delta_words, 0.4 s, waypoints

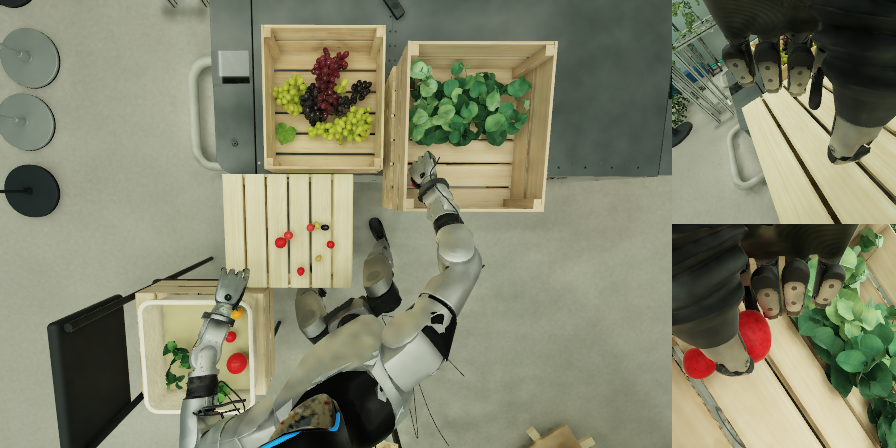R 261 782 71, 36 93 -10, -50 28 82, 36, tips -20 69 141, -19 122 145, -20 81 88, -31 82 80, -48 89 77. L -277 729 -237, -7 99 -10, 26 11 96, 45, tips 4 64 143, 3 124 144, 11 84 89, 24 88 82, 39 94 78. Camera 987, 0 99 -10, 100 0 0

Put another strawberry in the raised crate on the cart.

R right 8 down 10 away 4 tipaway 2 cw 3 tipright 3 close 36t500500500i500500500r500500500 L right 0 tipaway 0 open 4t500501500i500499500
